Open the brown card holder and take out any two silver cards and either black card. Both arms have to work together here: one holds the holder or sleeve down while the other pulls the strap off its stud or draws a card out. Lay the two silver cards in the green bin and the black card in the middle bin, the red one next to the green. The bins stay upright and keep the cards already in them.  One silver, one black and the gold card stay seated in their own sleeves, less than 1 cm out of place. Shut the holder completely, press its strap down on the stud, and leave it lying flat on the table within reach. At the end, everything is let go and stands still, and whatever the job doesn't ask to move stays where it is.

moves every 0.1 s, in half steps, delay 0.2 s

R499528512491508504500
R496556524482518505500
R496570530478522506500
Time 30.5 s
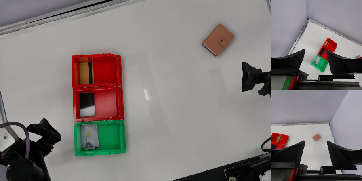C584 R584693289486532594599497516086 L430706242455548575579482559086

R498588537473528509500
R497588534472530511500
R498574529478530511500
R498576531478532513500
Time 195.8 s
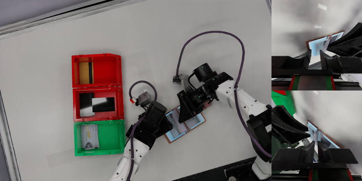C584 R542788249434563459554577533008 L531789242537590522577457547034

L480526482491498510500
L480526482491498510500
L480526482491498510500
L480526482491498510500
R505498505496498507499 L480526482491498510500
R512498509493500511499 L480526482491498510500
R513498512492500512499 L480526482491498510500
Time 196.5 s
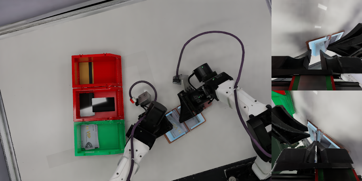C584 R542788249434564459554577533002 L531789242537590522577457547034

R514502510490500514499 L480526482491498510500
R515502512490500516499 L480526482491498510500
R513502512490500516499 L480526482491498510500
R515502512490500516499 L480526482491498510500
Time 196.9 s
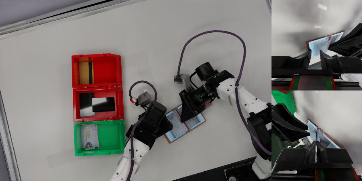C584 R543787249433561457551580532002 L531789242537590522577457547034

R517502513488502515499 L480526482491498510500
R515500512488502515499 L480526482491498510500
R512500509490502514500 L480526482491498510500
R507500504493502511500 L480526482491498510500
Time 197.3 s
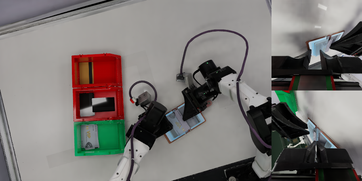C584 R545787251430555455547583530002 L531789242537590522577457547034

R503500503494502507500 L480526482491498510500
R501500502492502506500 L480526482491498510500
R501500502492502506500 L480526482491498510500
R501500502493502504500 L480526482491498510500
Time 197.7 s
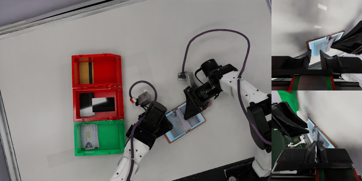C584 R546787251429553454544585529001 L531789242537590522577457547034

R501498502495504505500 L480526482491498510500
L480526482491498510500
L480526482491498510500
L480526482491498510500
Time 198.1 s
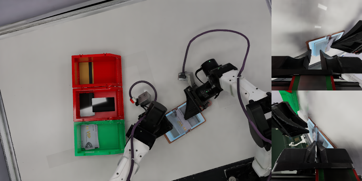C584 R546788252428551453543586527001 L531789242537590522577457547034

L480526482491498510500
L480526482491498510500
L480526482491498510500
R499500498498500499514 L480526482491498510500
R499500498498500499510 L480526482491498510500
R501502498499500498508 L480526482491498510500
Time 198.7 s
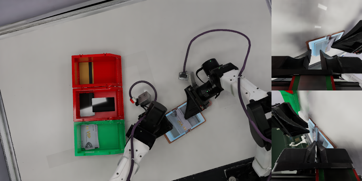C584 R546787252427550454542587527002 L531789242537590522577457547034

R504508499 L480526482491498510500
R504508499 L480526482491498510500
R504508499 L480526482491498510500
R499508496 L480526482491498510500
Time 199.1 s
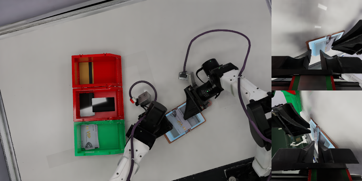C584 R546786252425548454541588525011 L531789242537590522577457547034

R494508492501498496500 L480526482491498510500
R492508492 L480526482491498510500
R490510491 L480526482491498510500
R485508488502498501500 L480526482491498510500
R485508486 L480526482491498510500
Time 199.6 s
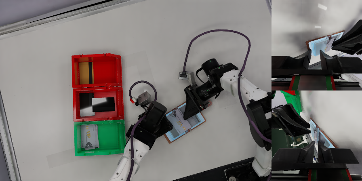C584 R545786252425548454542588524011 L531789242537590522577457547034

R489506487 L480526482491498510500
R492504492 L480526482491498510500
R495502495 L480526482491498510500
R495502495 L480526482491498510500
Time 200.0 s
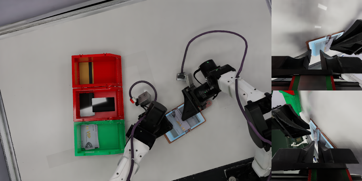C584 R544787251426548453542588524011 L531789242537590522577457547034

R496502493 L480526482491498510500
R496502493 L480526482491498510500
R495500495 L480526482491498510500
R496498499 L480526482491498510500
